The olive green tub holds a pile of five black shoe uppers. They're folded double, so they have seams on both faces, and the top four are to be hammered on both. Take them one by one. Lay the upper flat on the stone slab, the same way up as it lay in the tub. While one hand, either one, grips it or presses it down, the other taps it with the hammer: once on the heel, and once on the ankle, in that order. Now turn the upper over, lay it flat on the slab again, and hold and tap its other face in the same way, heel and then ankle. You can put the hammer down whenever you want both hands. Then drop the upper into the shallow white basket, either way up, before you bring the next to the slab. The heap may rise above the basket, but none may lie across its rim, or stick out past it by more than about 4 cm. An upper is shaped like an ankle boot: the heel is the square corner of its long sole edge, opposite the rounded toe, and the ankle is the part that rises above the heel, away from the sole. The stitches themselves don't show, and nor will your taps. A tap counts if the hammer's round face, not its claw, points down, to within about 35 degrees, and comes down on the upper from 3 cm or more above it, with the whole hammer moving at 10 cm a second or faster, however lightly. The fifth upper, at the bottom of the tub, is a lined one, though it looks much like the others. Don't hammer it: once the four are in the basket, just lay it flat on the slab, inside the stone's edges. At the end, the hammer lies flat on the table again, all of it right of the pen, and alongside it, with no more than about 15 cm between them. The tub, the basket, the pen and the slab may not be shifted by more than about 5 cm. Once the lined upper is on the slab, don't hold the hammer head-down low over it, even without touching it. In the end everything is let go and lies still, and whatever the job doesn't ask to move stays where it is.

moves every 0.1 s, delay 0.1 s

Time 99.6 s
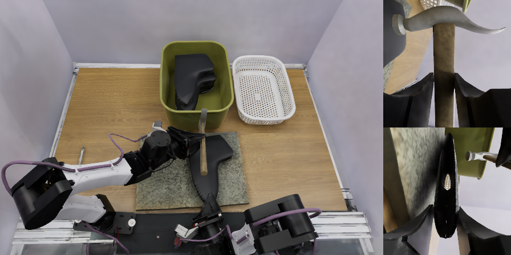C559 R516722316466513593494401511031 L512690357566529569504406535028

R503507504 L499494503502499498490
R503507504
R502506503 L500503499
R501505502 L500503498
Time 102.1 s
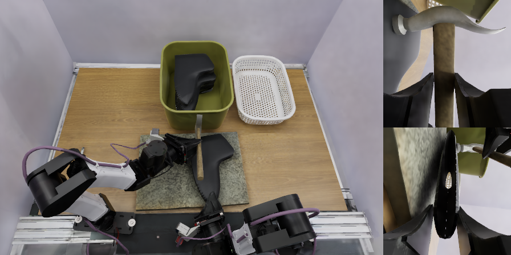C559 R518723318467513593493401512031 L509701358565525572500405533028

R498503499 L489522497
R498503499 L496504495497500505490
R498503500 L501490494495500508490
R498503499 L502489496495500508490
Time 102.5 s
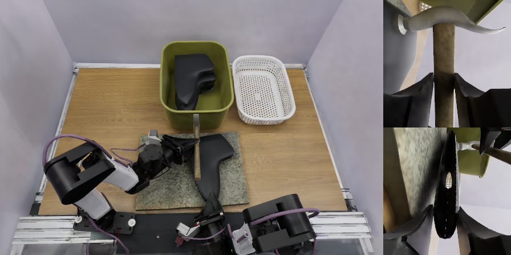C559 R518723318467513593493401512031 L507702359565518573494404529028

R498503499 L515483499497501506490
R498503499 L524480500497502504490
R497503499 L522485501498502504490
R497503499 L525478501499502502490
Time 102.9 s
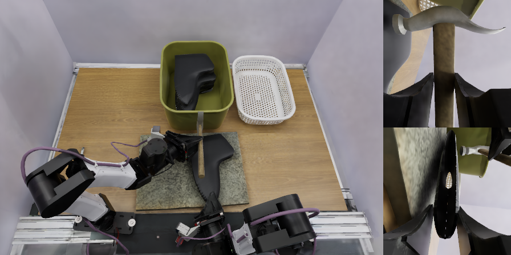C559 R518723318467513593493401512031 L512697358566523571499405532028

R498503499 L527475502500502502490
R498503499 L522479502
R498503499 L527480501500502501490
R497503499 L529487502499503501490
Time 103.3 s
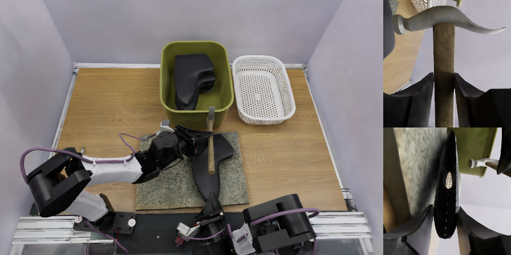C559 R518723318467513593493401512031 L519689358569523569500405531028

R498503499 L534498502499504503490
R497502499 L537501502499505502490
R497503499 L529511500500505501490
R497503499 L522518499500504500490
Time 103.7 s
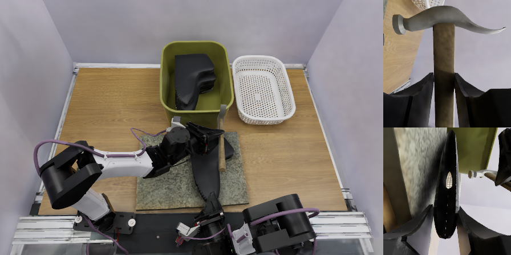C559 R518723318467513593493401512031 L528690359571526566504406533028

R497502499 L510523497501503498490
R497502499 L502521496503502496490
R497502499 L495521494504502495490
R497502499 L490527493504501495490
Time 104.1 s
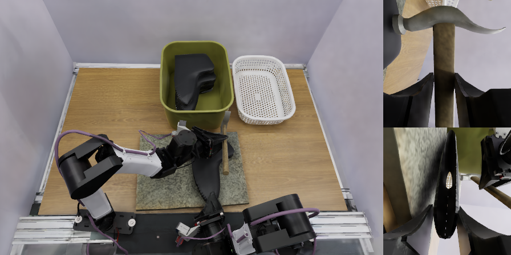C559 R518723318467513593493401512031 L531700360571529564507407535028

R497502499 L489532494503501496490
R497502499 L487541494
R497502499 L492524494
R497502499 L497508494497502506490
